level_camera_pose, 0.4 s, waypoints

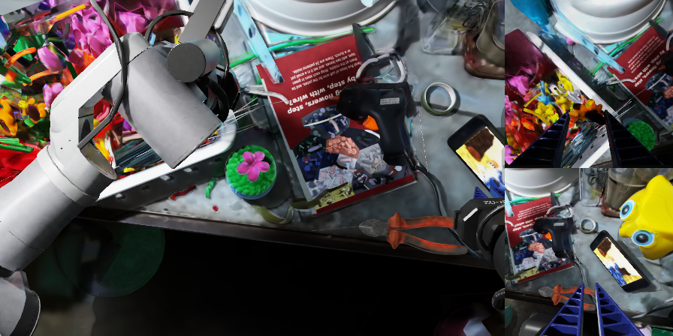R 294 896 128, -4 82 57, 100 0 6, 17. L -65 906 285, 12 90 41, 91 6 -41, 47. Camera 1062, 0 98 17, 100 0 0
R574724282496582557600500506017 L484726321512590541591506459047

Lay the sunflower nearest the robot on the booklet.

R573724282496582557600500506018 L509731331512590541591506459044
